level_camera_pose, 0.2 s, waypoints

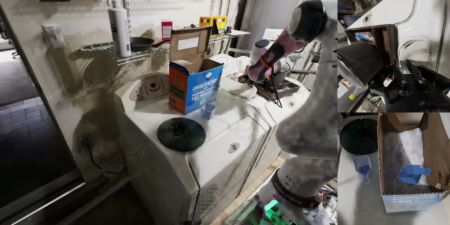R 587 475 1022, 33 85 42, -84 47 -29, 40. Camera 564, 1 58 82, 100 -2 0
R647619505533585542416547471040

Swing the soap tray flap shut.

R648625508531586541416545469039
